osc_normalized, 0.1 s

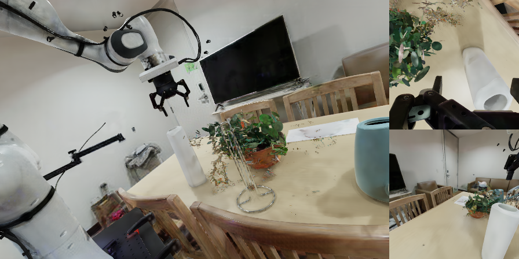R 484 104 349, 3 4 -100, -85 52 0, 83. Camera 161 -553 418, 47 86 -21, 76 -51 -40

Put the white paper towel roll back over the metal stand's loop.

[-0.005, 0.116, -0.015, 0.000, 0.000, 0.000, -1.00]
